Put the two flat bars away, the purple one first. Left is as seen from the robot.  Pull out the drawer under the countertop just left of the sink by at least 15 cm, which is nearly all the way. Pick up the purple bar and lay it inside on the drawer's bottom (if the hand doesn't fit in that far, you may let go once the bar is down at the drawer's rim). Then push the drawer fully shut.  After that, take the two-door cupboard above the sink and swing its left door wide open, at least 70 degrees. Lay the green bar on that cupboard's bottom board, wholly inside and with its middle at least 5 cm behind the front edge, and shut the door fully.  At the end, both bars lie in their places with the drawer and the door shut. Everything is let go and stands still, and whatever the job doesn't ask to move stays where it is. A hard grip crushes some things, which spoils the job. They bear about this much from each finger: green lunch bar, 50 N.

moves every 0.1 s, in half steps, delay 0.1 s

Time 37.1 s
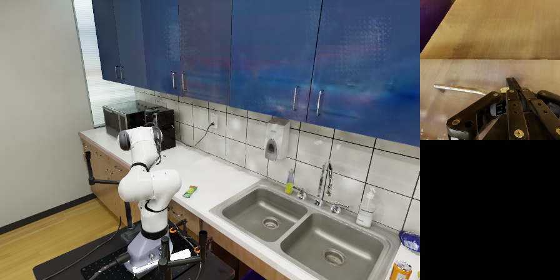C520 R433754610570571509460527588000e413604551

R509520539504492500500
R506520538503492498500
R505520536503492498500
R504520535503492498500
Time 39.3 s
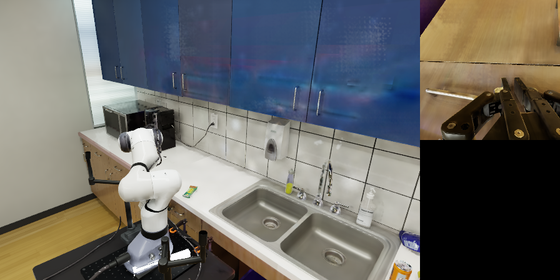C520 R432755613569572513457526587012e414604551

R490324343478516506505
R520306342475516508509
R539300344475516508507
R560302350476516510506
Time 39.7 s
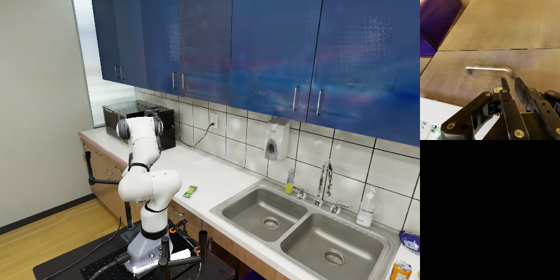C520 R431735602568574504461531587017e418586543

R570306356477516509500
R578310362480514510507
R580316368484512508500
R584320375486512508505
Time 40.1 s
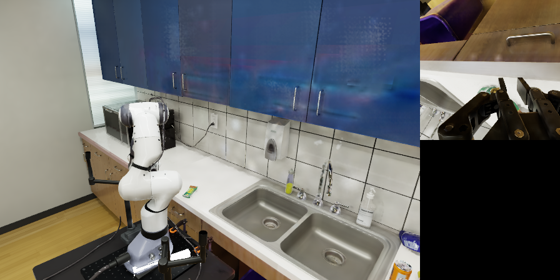C520 R443709592565576494465537586024e428565527

R587326380488510507500
R591332387492510507505
R594338392495508508500
R596346396498508508505
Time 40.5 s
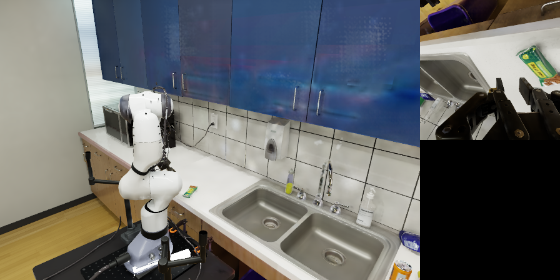C520 R457686585564576489468540586029e435553508

R597352400498506508500
R594358404500506507505
R592362408501506509500
R590366413504504507505
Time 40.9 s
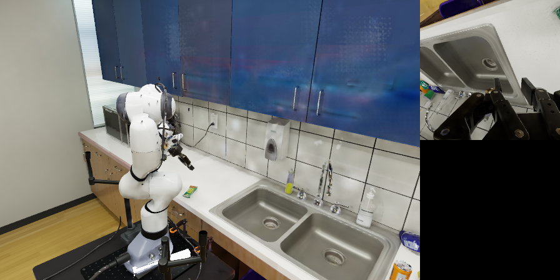C520 R478659578563577488470538587036e441548483

R592370420504502507500e495514347
R594372423507500503500e487520361
R596372426507500500500
R596370431507500500505
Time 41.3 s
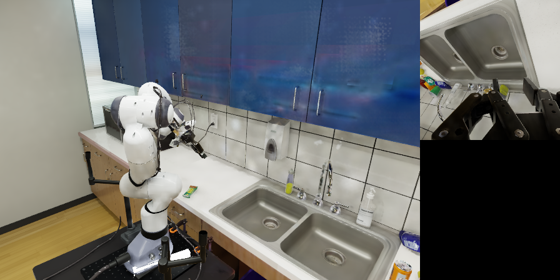C520 R496638571562578490471534589040e442549464

R597370435509500499505
R595370436509498499505
R594372439509498499500
R589374438511498498500
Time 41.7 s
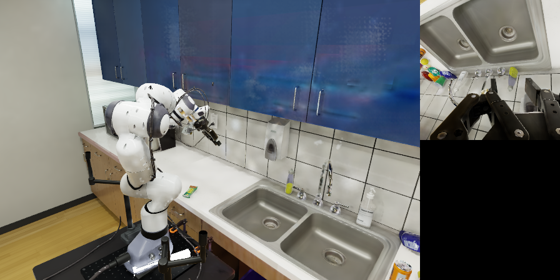C520 R515616563563577495472529592045e440552452

R587376439511498498500
R583376436511498498500e484518458
R583378436512496497500e484516465
R580378436514494496500
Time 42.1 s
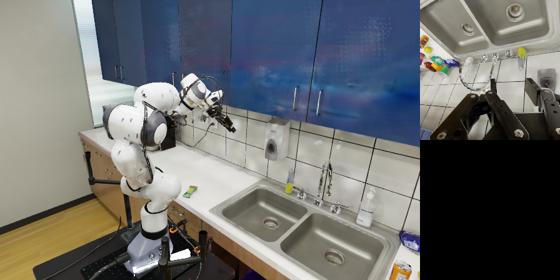C520 R533594554565576500473523594046e439554445

R578378439516494495500
R576380440516492495500
R576380440518492494500
R576382440518490494500
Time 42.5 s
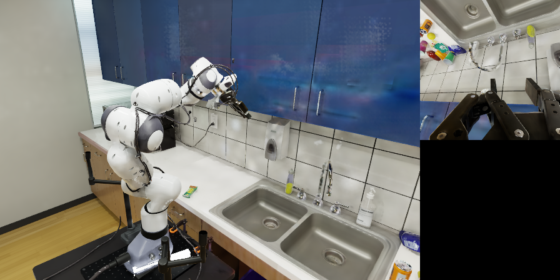C520 R547576543568573506473517595046e438556442

R578382439519490493500
R577390442519490493500e512502497
R574398449520490495500e518498503
R571418462520490498500
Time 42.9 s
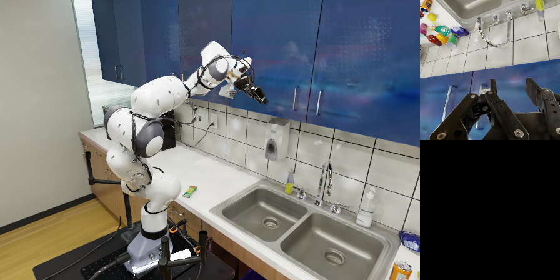C520 R565552528574566514473510596046e440557440

R571436474518490499500
R564460494514490501500
R555480514513490502500
R537498531509490504500
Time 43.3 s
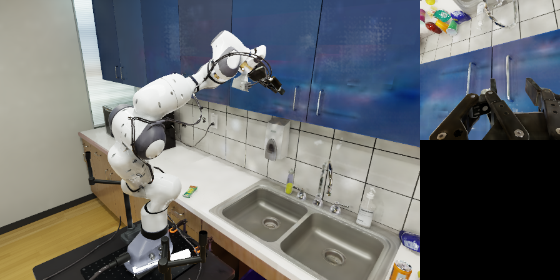C520 R577540516577561519472505596046e443557440

R523508542508490505500
R506514545506490506500
R494516545507490508500
R489516544507490508500
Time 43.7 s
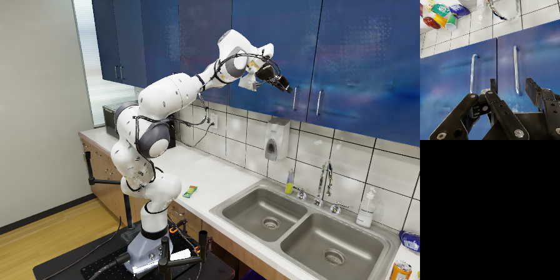C520 R583539515578559520472504596046e446557441

R486516543507490508500
R485516541505490509500
R483518543505490509500
R487516536504492507500
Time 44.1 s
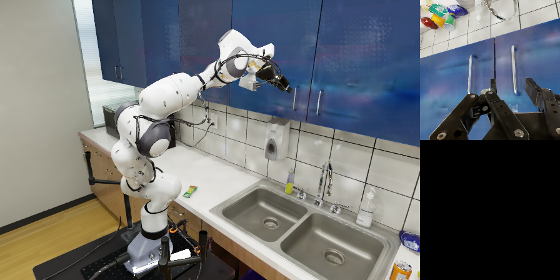C520 R583539517577560522471502596046e446556442

R490512522503496505500
R494508510
R497504502
R498504497
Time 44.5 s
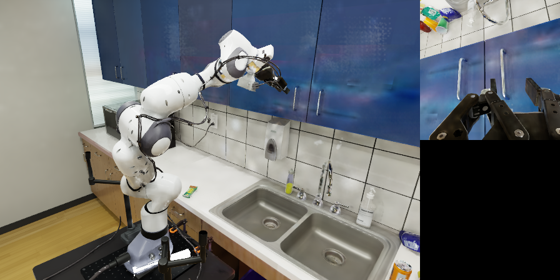C520 R582541521575561525468500595046e447556442

R498502497
R498502497
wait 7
R508510502
R516518504
R531528509
R544532516
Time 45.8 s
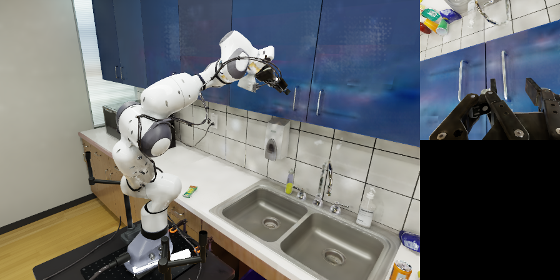C520 R583542520574562525468500595046e447556442

R554534521
R558534523
R557530524
R554526524
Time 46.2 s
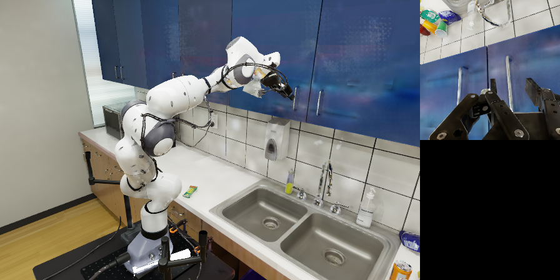C520 R588547521574563525468499595046e450556443

R543518521
R535510516
R524498513500500496460
R518492510500500496460
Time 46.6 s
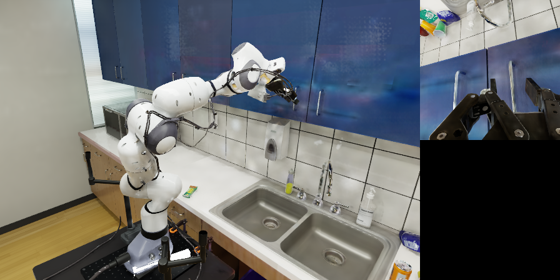C520 R594552523574563525468499595046e453555446

R513488511500500496460
R512488509500500496467
R512488509500500496477
R511490507501500497486
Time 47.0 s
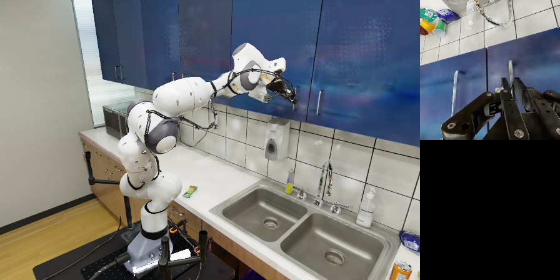C520 R594553524574562525468499595010e453555447

R512492500499500498495
R512492500499500498494
R512492500498502497494
R512492500
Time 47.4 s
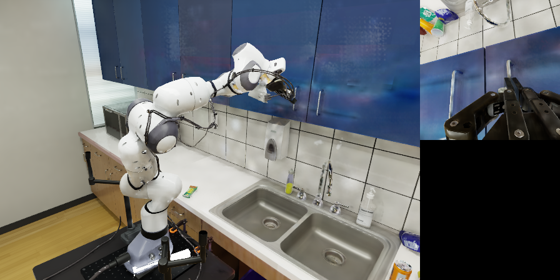C520 R594553524574562526467499594006e453555447

R512492500
R512492500
R512492500
R499492491
R487492482
R467492468
R446492453
R421492438501504497494
R400492427501506497494
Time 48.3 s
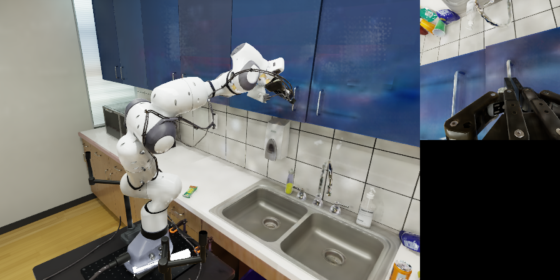C520 R592553523574563525468500595006e450555445

R378492421501506497494e406544409
R366492419501506497494
R352492423501506495494
R345492427501506495494
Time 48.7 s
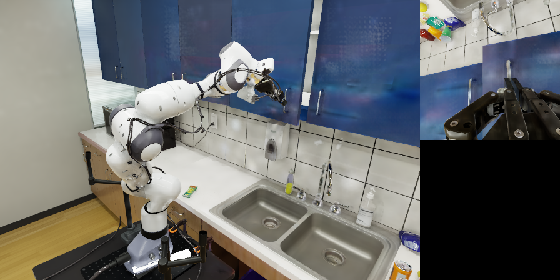C520 R581552515573564524469500595006e442558438

R337492437503506493494
R332492444503506493495
R331494454502506492495
R330494464502506492494e392586444
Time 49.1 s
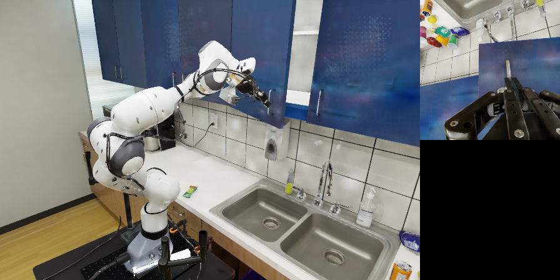C520 R562552506573564522471500596006e428565428

R330494476502506492494e396584455
R329494486502504492494
R329494498503504493495
R329494507503504493495
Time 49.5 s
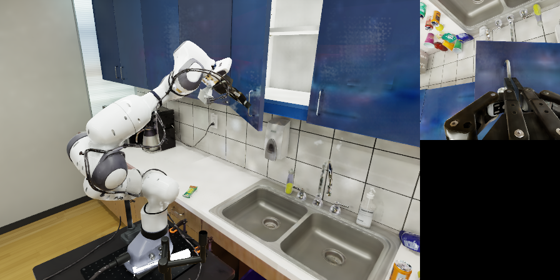C520 R538552501574564520474501597005e414576422

R331496517503504493495
R334496527503504493495
R338496536503504493495
R343496545503504493495
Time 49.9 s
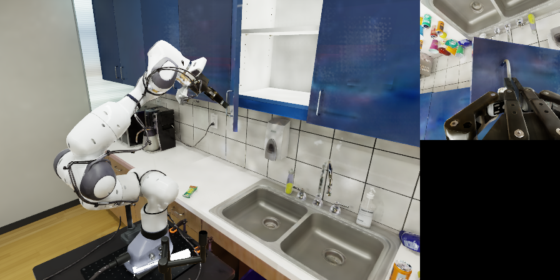C520 R515552502575564518476501597005e405585419

R349496555503504493494
R353498562503504493494e446528518
R363498570503504493494e448518526
R368498576503504493495
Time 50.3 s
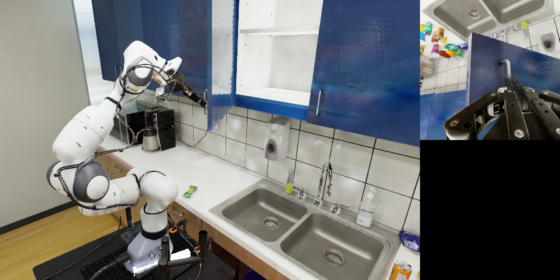C520 R493552508575563517477501597005e399590420

R388498574502506496495
R405498571502506496495
R432498557
R455500546
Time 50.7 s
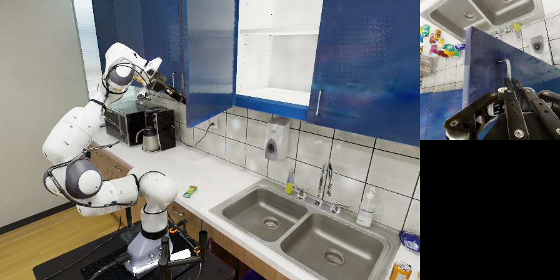C520 R476551517577561518477501597005e393591423

R476500530501506502494
R493500520501506502494
R499500514501506502494
R503500512501508502494
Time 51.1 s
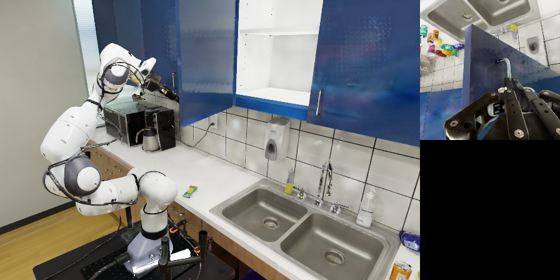C520 R471551520577561518477500597006e392591424

R503500512501508502494
R503500512501508502494
R503500512501508502494
R503500512501506502494
R503500512501506502494
R503500512501506502494
R503500512501506502494
R503500512501506502494
R503500512501506502494
R503500512501506502494
R503500512500506500494
R503500512500506500494
R503500512500506500494
R504500511500506500494
R504500511
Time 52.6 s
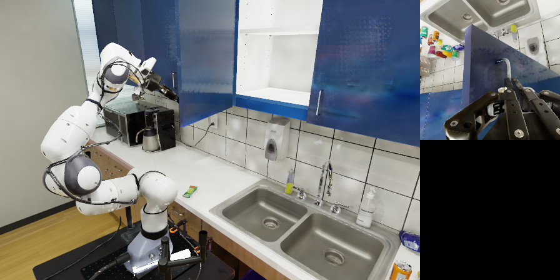C520 R471551520577561518477500597006e393591424

R504500511
R504500511500506500515
R504500511500506500515
R504500511500506500515
R502498503502506499506
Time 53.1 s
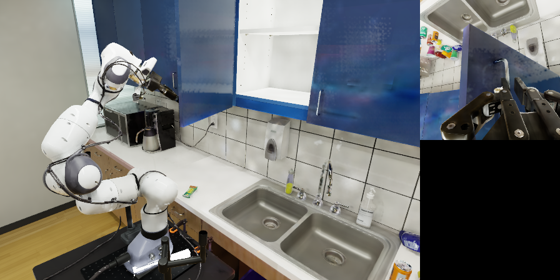C520 R471552521577562518477500597015e393590424

R500496496502506499500
R498496492
R498498492
R498500492
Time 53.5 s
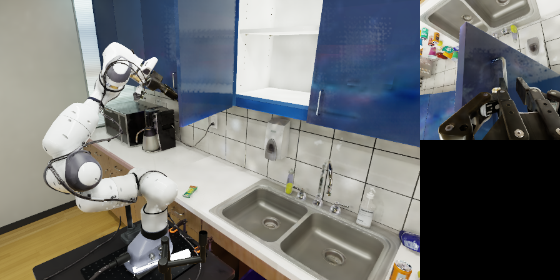C520 R472551522577562517479500598021e393588426

R498500492
R499502491
R499502491
R487496489
R474488488
R455496476498500508509
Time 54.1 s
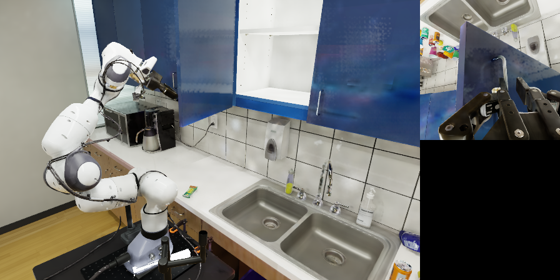C520 R471551522577561516480500598021e392589426

R442506465497500518509
R439532441494500534514
R441554421494500545507
R458580395492500556511
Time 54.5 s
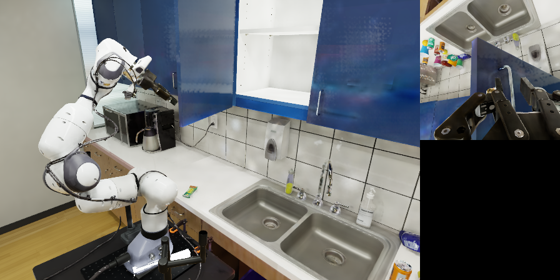C520 R463553516571569514482499598035e392590425

R476598377492498565506
R495614368490496569509
R509624367490496569505
R527638377490494564508
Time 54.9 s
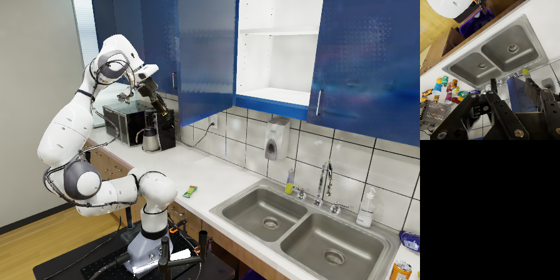C520 R460566497547588508487498599046e393592422

R536650385488494561505
R550662400485492553507e524546458
R561666408484492547500e520544463
R578670421482490536507
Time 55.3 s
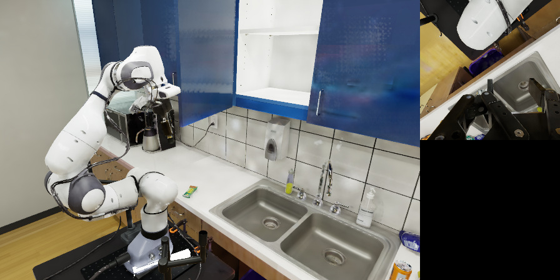C520 R465585480517598504488498599056e398596417

R587674432482490532500
R594676451481486523506
R603676469482484517500e520512483
R610674490483480510506e522498487
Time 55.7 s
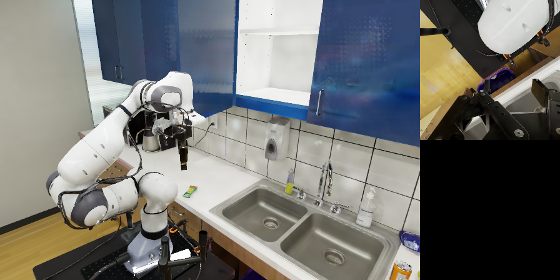C520 R477607469499600497486503599063e401600413

R615674501482480506500
R616672515482478501506
R617668524481478500500
R616664538481474495506e568432501
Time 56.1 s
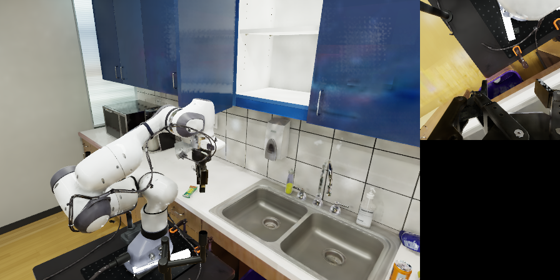C520 R494631468496600491479508598070e405599411

R613662549483472494500e586418507
R610660563483470491507
R605658570484470489500
R597656584486468485506
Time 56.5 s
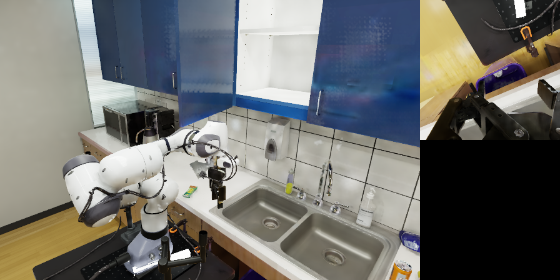C520 R510654474502599487470513595077e415591410

R589654598488468484500
R573648615493466481506
R562642626495466480500
R540630641500464477505e671396603
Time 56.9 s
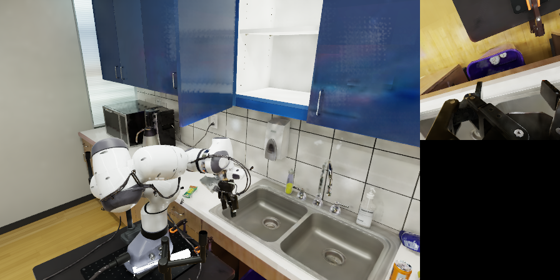C520 R524675488513598487459517589084e434580414

R520622651502462476500e668400626
R493604660506460475500
R470592665511460475500
R444572668514460477500
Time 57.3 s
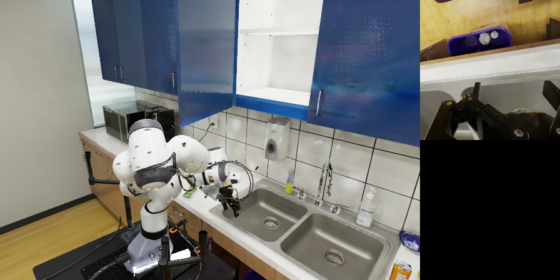C520 R527690510526596495447519583087e457570426

R427558670520460479500
R408542669525460483500e596472622
R397532667526462485500e592488611
R388522663528462488500
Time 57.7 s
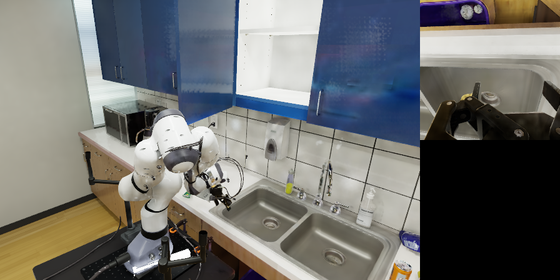C520 R518698535536593511435516574087e474565441

R382514661528464488500
R376508663530464491500
R369504662533464492500
R367502659531466493500
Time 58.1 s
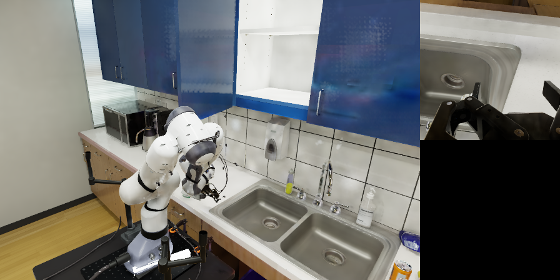C520 R502700558539587530424512564087e486567454

R364502654532466495500
R366506646530468496500
R370510638530470499500
R383518621526472501500
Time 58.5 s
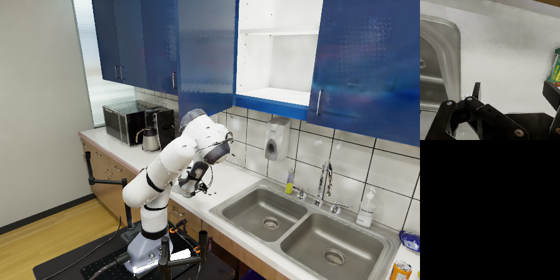C520 R485699579537580548416507554087e498573467

R392526609522474501500
R411532586515478502500
R427536569513482502500
R444534550509486504500
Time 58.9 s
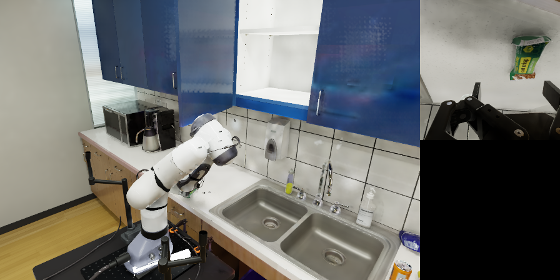C520 R474701594533574559411503546087e506581480

R457530533507488503500
R465522519504490502500
R469516511504492502500
R470510509503492501500
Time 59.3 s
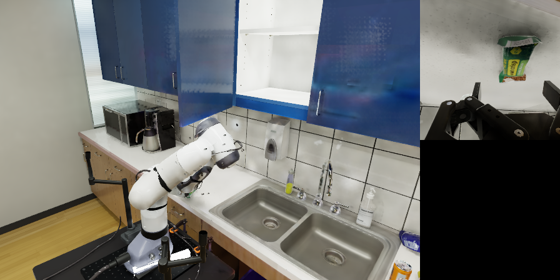C520 R471704598530573561410501544087e509586486

R471510506503492501500
R471508506502492499500
R471508506502492499500
R473508505502492499500
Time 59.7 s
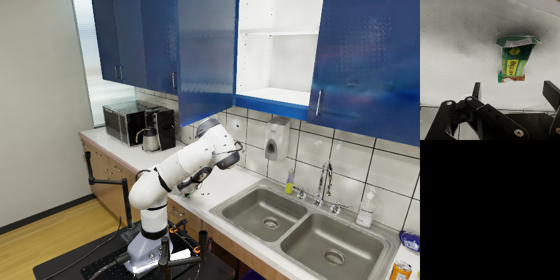C520 R470704599530573562410500543087e509587486

R479508501
R490504499
R498502497
R502500496
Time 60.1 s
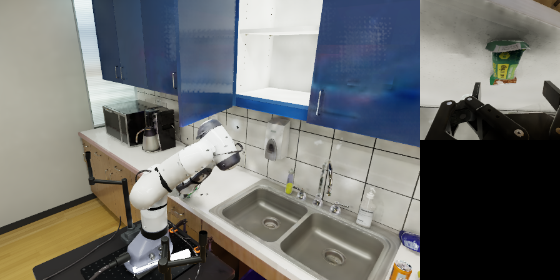C520 R467705600528572563408500540087e510589488

R502498496
R502498496
R502498496
R502498496
R502498496
R502498496
R502498496
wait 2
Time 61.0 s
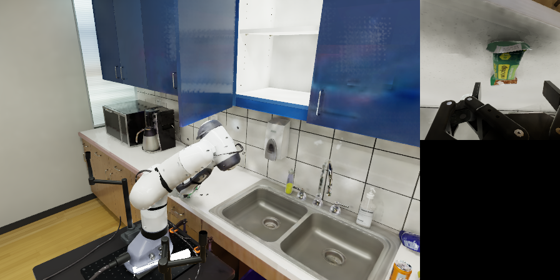C520 R467706599528572563408500540087e510589487

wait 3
R502506503
R503518505
R507532508500496500500
R506546510
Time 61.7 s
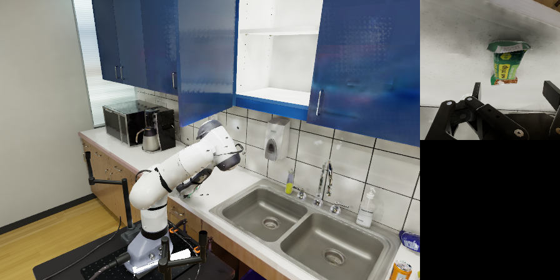C520 R468706599528572564408501540087e511589487

R505554516499496503500
R502556522499496505500
R498548524499496505500
R495540524499496505500
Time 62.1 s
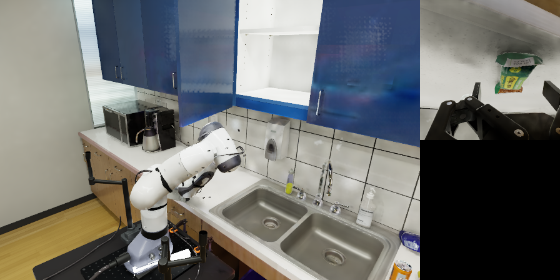C520 R470711599528572564407503538087e512592489

R493530520499498505460
R492522519499498505460
R493518516500498504460
R495516515500498504460
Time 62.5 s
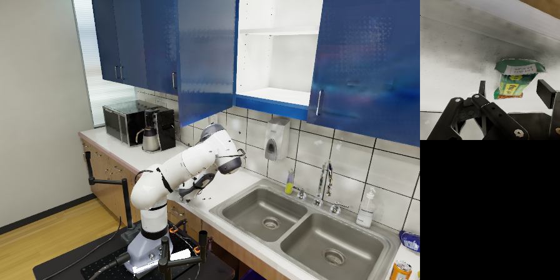C520 R470714600527572564407502537069e513594490

R496516512500498504460
R496516512499498505460
R496514512499498505460
R495512508498498504464
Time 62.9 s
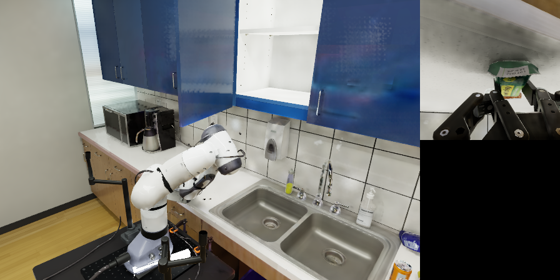C520 R470714601527572565407501537036e513595491

R495512503498500504464
R496512500497500502464
R496512498
R495512496
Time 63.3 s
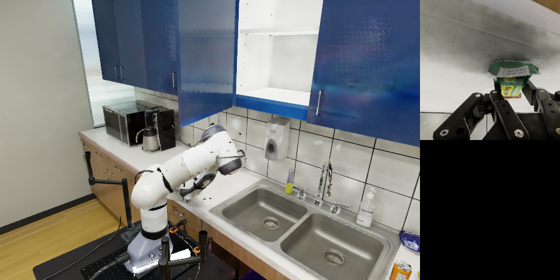C520 R469714602526571565407501537036e513595491

R497512495
R496512493
R496512493
R496512493
R496512493
R496512493
R496512493
R496512493
R496512493
R496512493
R496512493
R496512493
R496512493
R496512493
R496512493
R507488491498502504490
R516464488496506505490
R544434481494512506490
R575406474494518506490
